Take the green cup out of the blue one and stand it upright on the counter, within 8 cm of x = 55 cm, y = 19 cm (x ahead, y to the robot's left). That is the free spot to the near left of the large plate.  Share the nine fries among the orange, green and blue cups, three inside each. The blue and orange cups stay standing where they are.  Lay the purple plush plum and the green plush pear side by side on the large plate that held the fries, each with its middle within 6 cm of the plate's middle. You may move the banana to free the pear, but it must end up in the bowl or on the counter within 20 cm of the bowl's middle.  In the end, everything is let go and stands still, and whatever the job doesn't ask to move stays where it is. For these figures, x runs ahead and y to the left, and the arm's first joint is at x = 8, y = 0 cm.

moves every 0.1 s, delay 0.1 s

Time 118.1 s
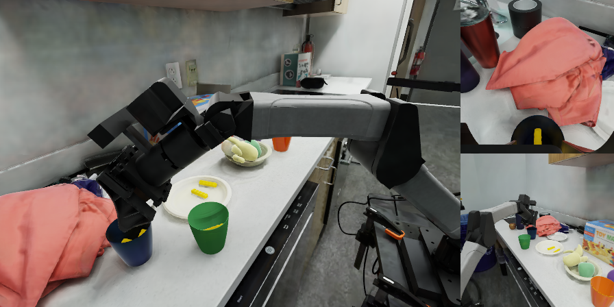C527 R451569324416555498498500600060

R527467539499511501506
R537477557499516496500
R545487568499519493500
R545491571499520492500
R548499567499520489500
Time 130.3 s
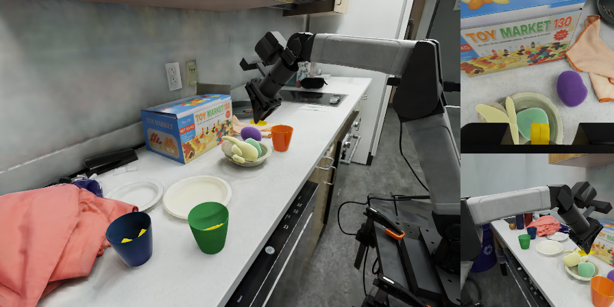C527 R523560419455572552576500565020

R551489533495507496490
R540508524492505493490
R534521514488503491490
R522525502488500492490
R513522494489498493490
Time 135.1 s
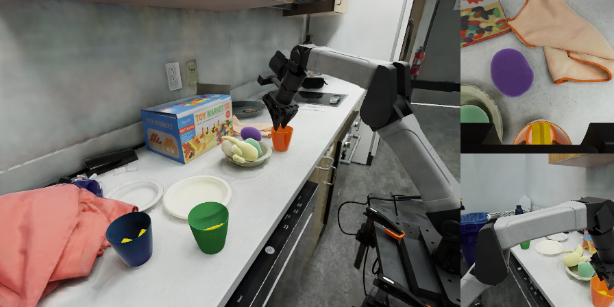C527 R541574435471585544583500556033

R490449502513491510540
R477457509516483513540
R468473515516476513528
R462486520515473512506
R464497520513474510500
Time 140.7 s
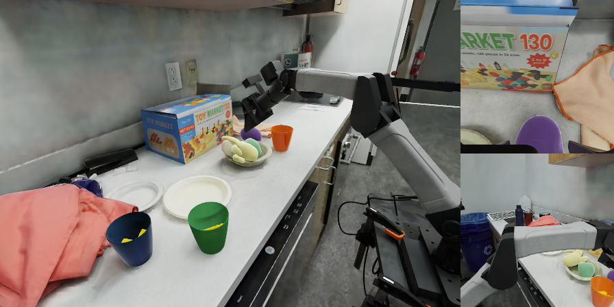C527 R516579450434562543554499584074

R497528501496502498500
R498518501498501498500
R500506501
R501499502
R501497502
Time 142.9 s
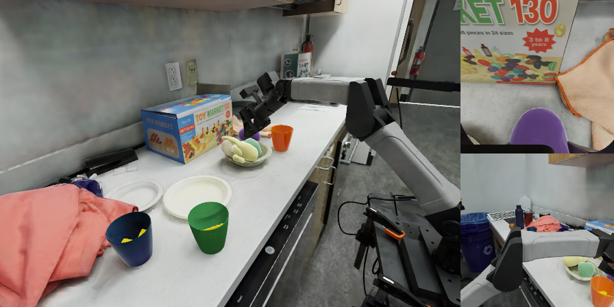C527 R515588450437565541555501583061

R500495501501500501493
R500496501501500501493
R500495501501500501493
R500480501503501503490
R500465501506501504490
R500439500511500508490
R499416500515500510490
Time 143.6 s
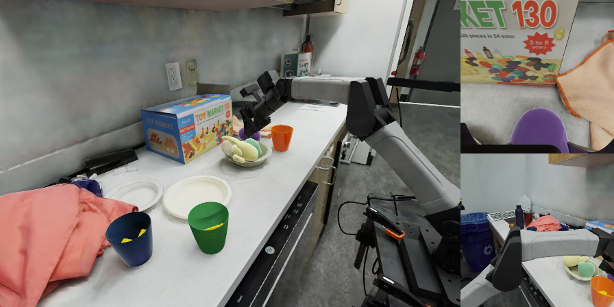C527 R515586450436564542555501583058

R492405489516499512490
R486404479517498512490
R474424458512496510490
R464444441508494508490
R458473429502493504490
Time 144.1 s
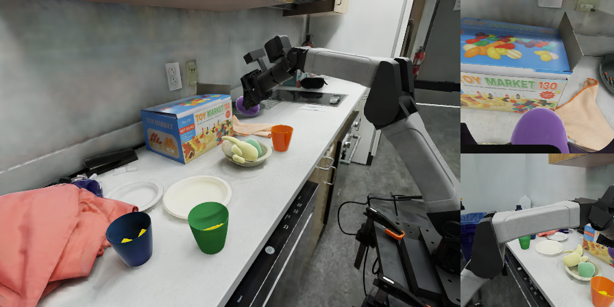C527 R512554443428548550553492584058

R457494428498493501490
R460505431496494500490
R464506434496496499490
R466501435496496500490
R466494434497497501490
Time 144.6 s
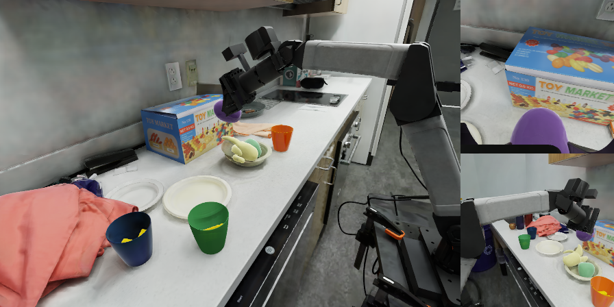C527 R494552412422549539541494591058

R467492432497496501490
R468494430497496500490
R469499430496496499490
R470501431495497498490
R471513435495497496490
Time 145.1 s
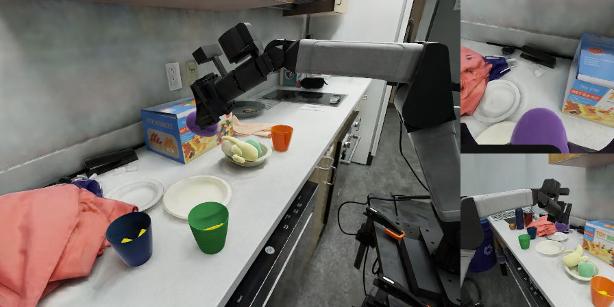C527 R479550382418549529531497595058

R470529440495498494490
R475563456494499489490
R479589469493500485490
R487597487494502484490
R491594497496503486490
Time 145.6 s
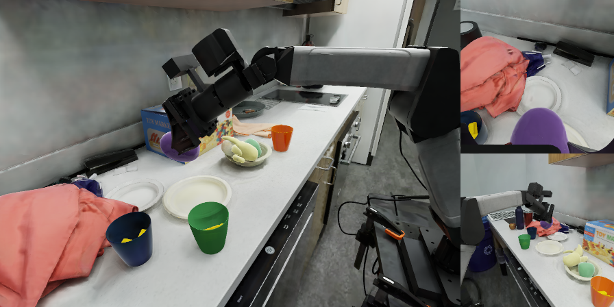C527 R470558358418554520524500597058

R492576503498503490490
R492561504499502494490
R491544504499502497490
R492537503
R492531503
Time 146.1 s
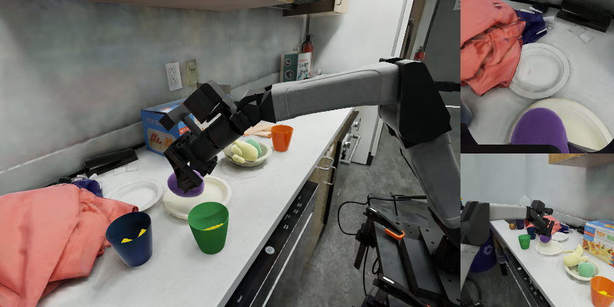C527 R470579358425563520526500597058

R494528503499501497490
R495526502499501497490
R496525502499501496490
R496525502499501496490
R497525502499501496490
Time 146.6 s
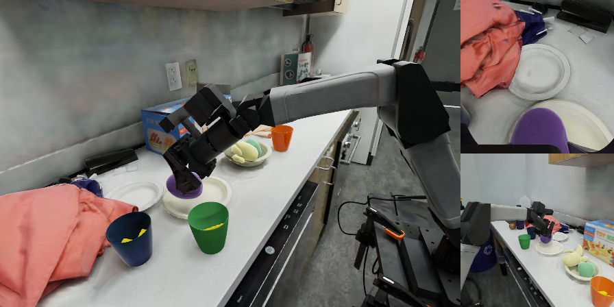C527 R469581359424562521526500597058

R498522502499501497490
R499511501
hold
R499498500
hold
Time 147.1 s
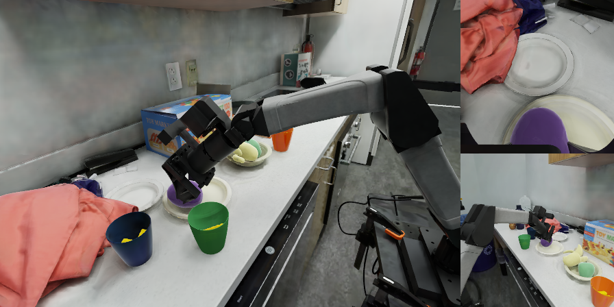C527 R468587359427565520527500596058

hold
hold
hold
hold
hold
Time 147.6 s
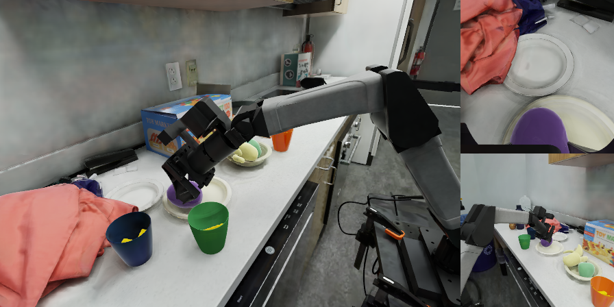C527 R468587359427565521527500596058

R501498500
R501498500
R500498500
R500497500
R500497500
R500497500
R500497500
R500498500
R500498500
R500498500500500500517
R500498500500500500517
R500498500500500500513
R500498500
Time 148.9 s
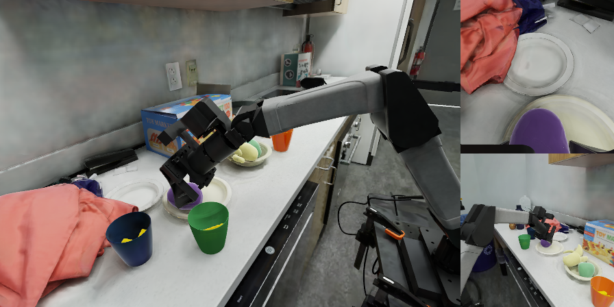C527 R468587359427565521527500596076

R500498500
R500498500
R500498500
R500483500500500501500
R500468500501500503500
R499444500501500506500
R501428500501500508500
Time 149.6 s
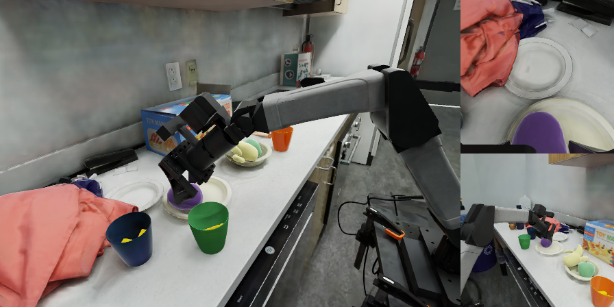C527 R467583359426564521527500596075

R510420508503499508500
R519419515504497507500
R538446532506492502500
R551470549508487498500
R560493558509483494500
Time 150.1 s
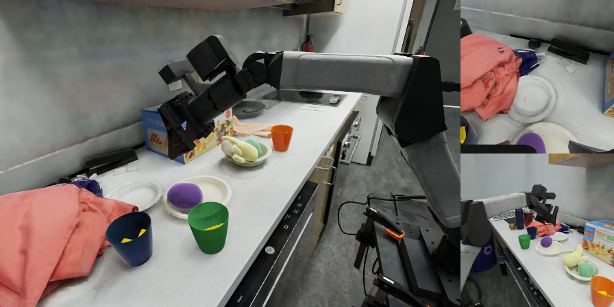C527 R470556366418553523526498596075

R559506557510480492500
R555512549510476492500
R551511542510474493500
R551506539510473494500
R550501538510472496500
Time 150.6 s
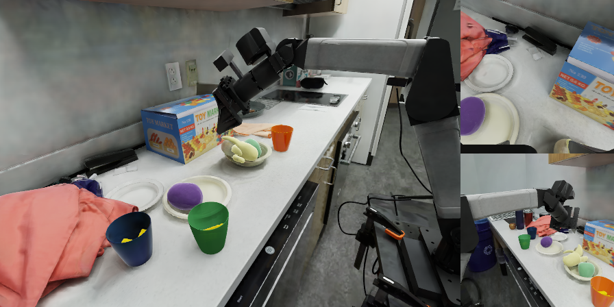C527 R494555396420556519513486598075

R551499539510473496500
R549495541511473498500
R540505538509474497500
R534523533504475494500
R523544518496478491500
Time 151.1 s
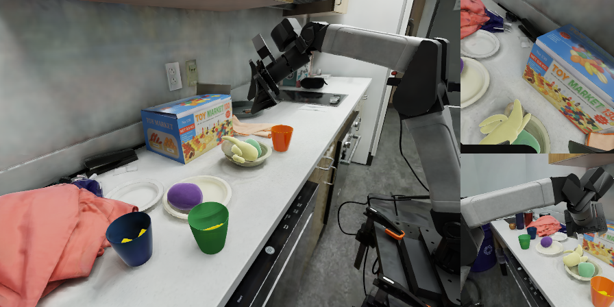C527 R515548419418555512493469595075

R516555505490482490500
R509553491487486491500
R502544485488489493500
R499527487491492497500
R498515491495494499500
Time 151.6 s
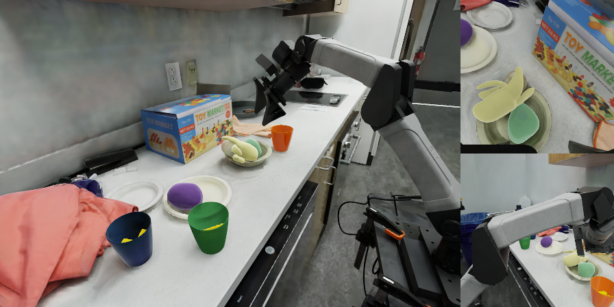C527 R522562425423564497477477595075

R497511494496495500500
R496511496497496501500
R496511497497496501500
R495513497496496500500
R496511498497497500500
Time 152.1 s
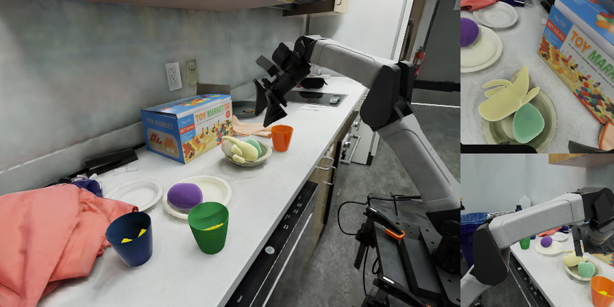C527 R522563423424564494475479594075

R497510498497498500500
R500505497
R500501498
R500498500
R501498500
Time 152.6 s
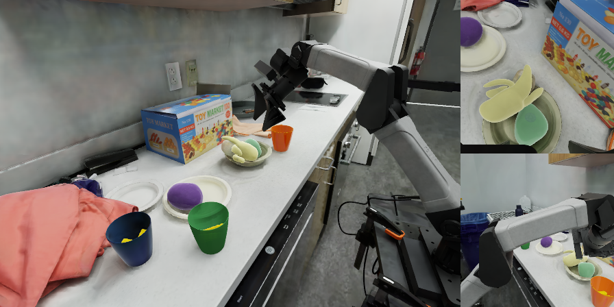C527 R521566423424564490473482594075

R501498500
R501498500
R500498500
R500498500
R500498500
R501498500
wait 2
R500497500
R500497500
R500497501
R500497501
R500497501
R488503497500500501500
R476509494498499502500
R471518494497499502500
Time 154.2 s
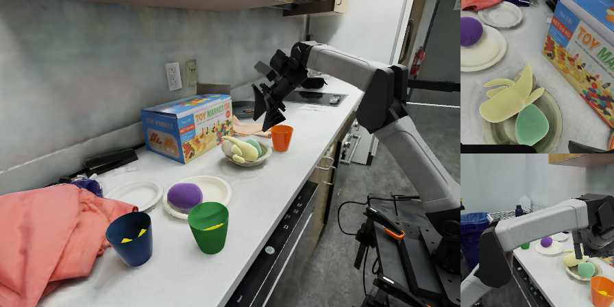C527 R521567422424564490473483595075

R469521495496499502500
R477530498495500500500
R485533503495501500500
R490533505495501499500
R492528504496501499500
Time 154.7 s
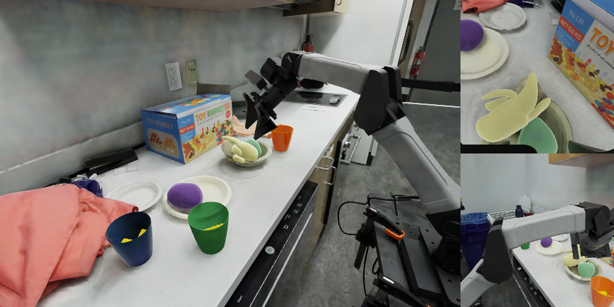C527 R514573419424564486471487595075

R491521506498500500500
R492524505497500500500
R493526503496500499500
R493527503496500499500
R494528503495500498500
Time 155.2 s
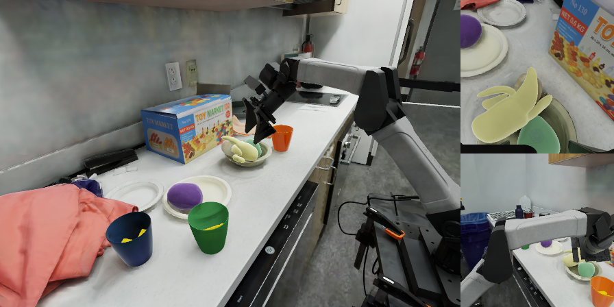C527 R514576420425564485471488595075

R493529503495500498500
R494530503495500498500
R494526502496500499500
R494521502497500500500
R494519502
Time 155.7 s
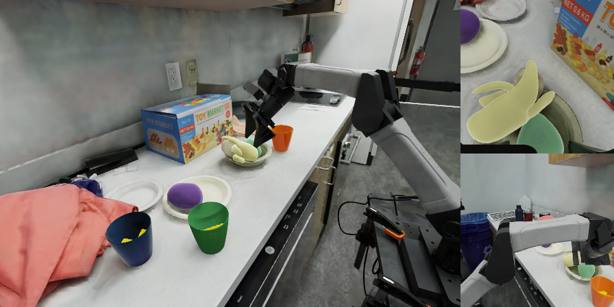C527 R513581420426565484471491595075

R494514503
R494512503
R494512502
R495512502
R497513501
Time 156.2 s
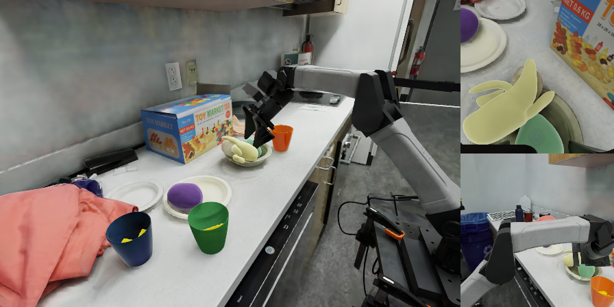C527 R513582420425564484471491595075

R498511500
R499506499
hold
R500497499
R500497499
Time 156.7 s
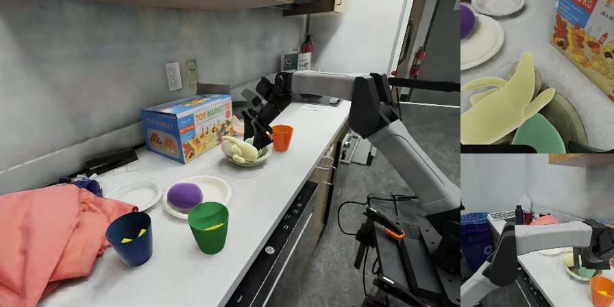C527 R512586421426565482471494596075

R500497499
R500497499
R500497499
R500497499
R500498499
R500497499
R500498499
R500497500
R500497500
R500496501
R500496501
R500496501
R500496501
R500496501501500500470
R500496501501500500470
R500496501501500500484
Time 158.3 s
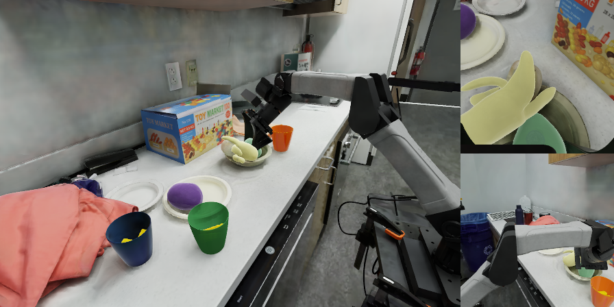C527 R512586420426565482471494596057

R500497500501500500493
R500497500500500500493
R501499500500500500493
R504493505502501501490
R507491508503501501490
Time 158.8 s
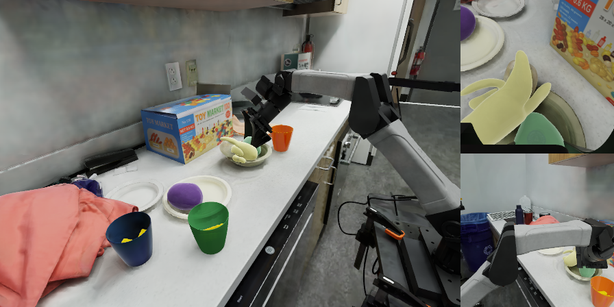C527 R512585421425564482471492595053

R508485512504501503490
R509480514506501504490
R510476515507500505490
R511474513507500505490
R508456511511500508490
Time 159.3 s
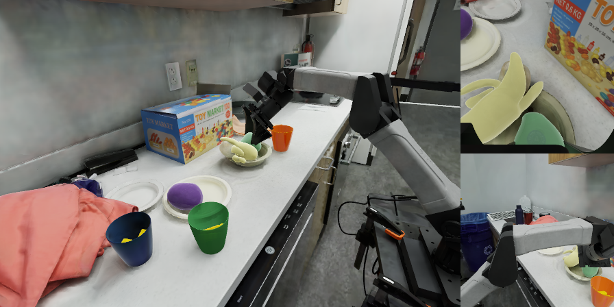C527 R513581424424563486472488595053

R507440508514499510490
R501419500517500514490
R496403496520501517490
R482416474513508514490
R468440457503515510490
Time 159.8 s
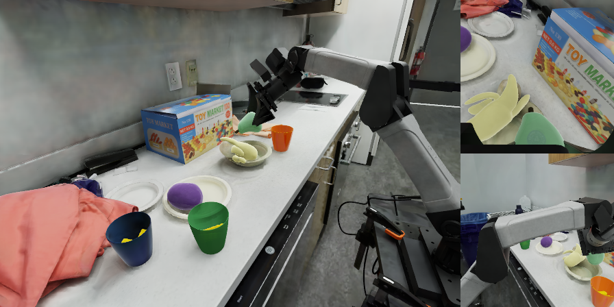C527 R514560425417555496476471593053

R454474441492520504490
R446494440486524502490
R450505447483528500490
R458506454482532499490
R462510458483534498490
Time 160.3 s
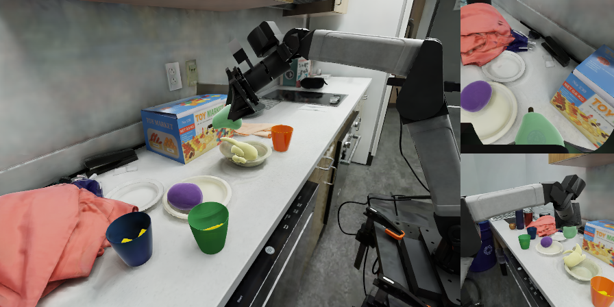C527 R494550395416554503491480597053

R463517458483534498490
R470539468485530495490
R475559481487526493490
R484578500490520490490
R492592512492516488490
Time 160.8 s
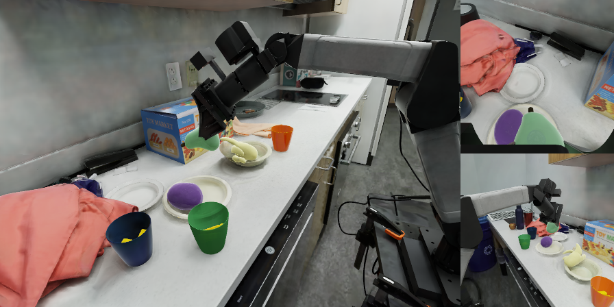C527 R481556373420559514515497599053

R497584516495512489490
R498569513497508492490
R495546513500506496490
R495534513501505499490
R495526512501504499490
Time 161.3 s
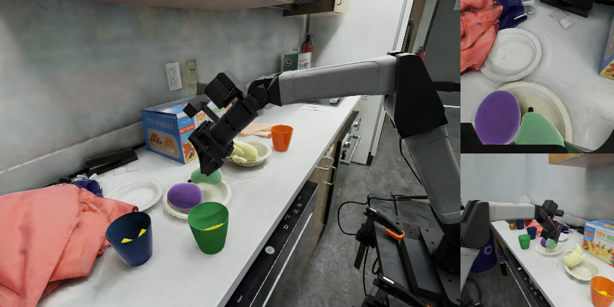C527 R481579373430569516523501597053

R498525511500504498490
R499523510500504498490
R500522509500504498490
R500523509500504498490
R501523509500504497490
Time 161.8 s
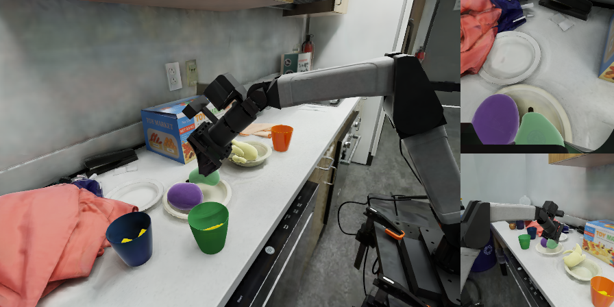C527 R480580374429568517524501597053

R502521507500503497490
R502515506500502497490
R502507505
R500499503
R499496502
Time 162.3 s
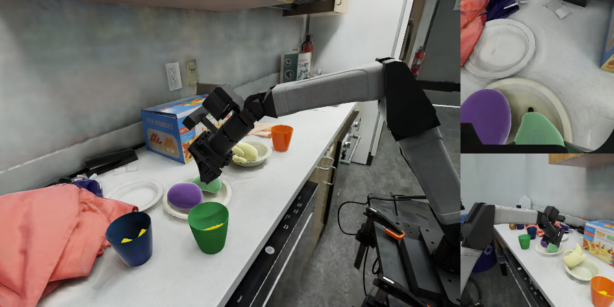C527 R480586376432571518526501596053

R499496500
R499497499
R499497499
R499497499
R499497500
R499497500
R499497500
R499497500
R499497500
R499497500
R499497500
R499497499
R500498499
hold
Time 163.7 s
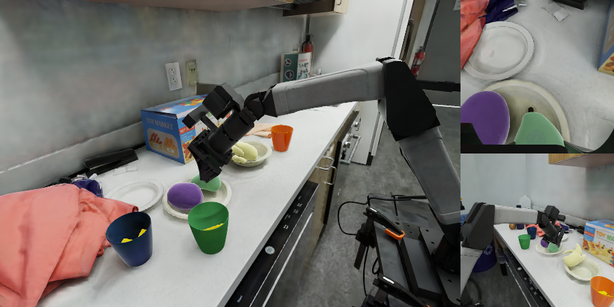C527 R480585376431570519527500596053

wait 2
R500503498
R500505497
R500505497
R501505499
R501505500500501500522
R501505499500501500522
R501505499500500500517
R501505500
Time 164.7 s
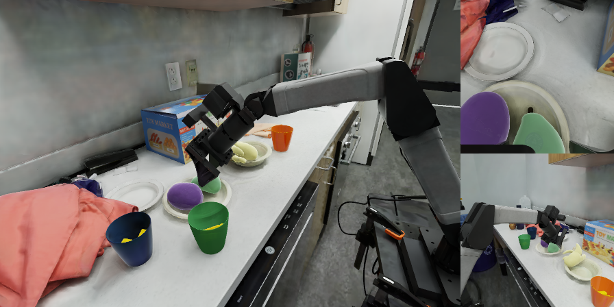C527 R480585376431570519527500596076

R502506499
R502505499
R502488499500500501500
R500469500501500503500
R500444500502500505500
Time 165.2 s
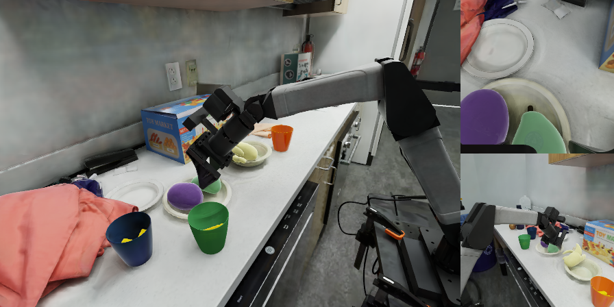C527 R480587376431570519527500596075

R501419500503500507500
R514411496502501505500
R531418491500501499500
R550443484496501490500
R561459479494501485500
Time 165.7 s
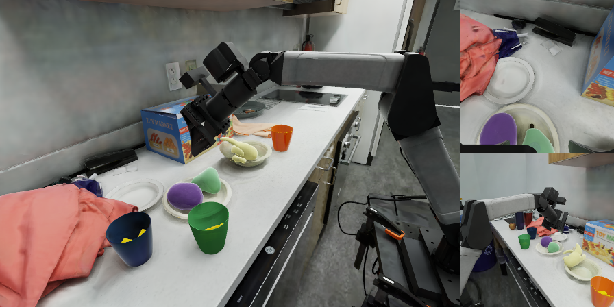C527 R479561376425562521527499596075

R561474478493501483500
R559481478493500483500
R550484482494500486500
R541488485495500488500
R530496489496500491500
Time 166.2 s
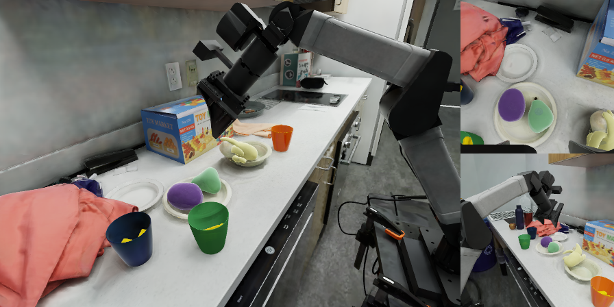C527 R493549371433572518527501596075

R521502493497500492500
R515509495497500493500
R513507496498500494500
R511505497498500495500
R510502497498500496500
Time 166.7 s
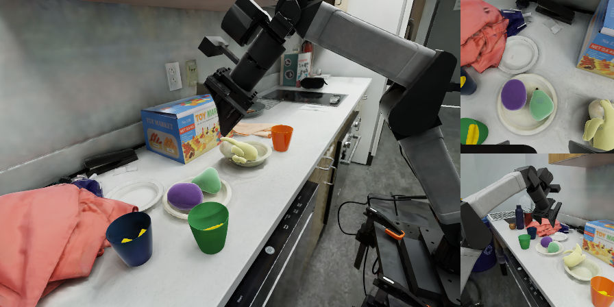C527 R497548369436575517527501596075

R509500498499500497500
R505498499
R502498501
R500497501
R499498501
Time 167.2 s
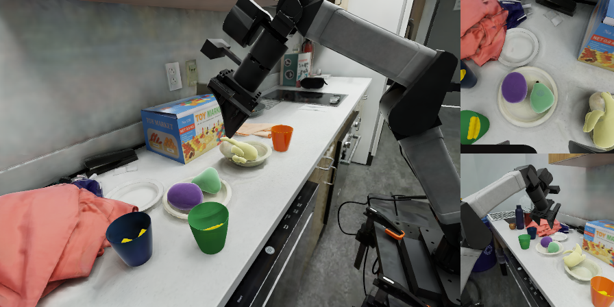C527 R500549368439578516527502596075

hold
hold
hold
hold
hold
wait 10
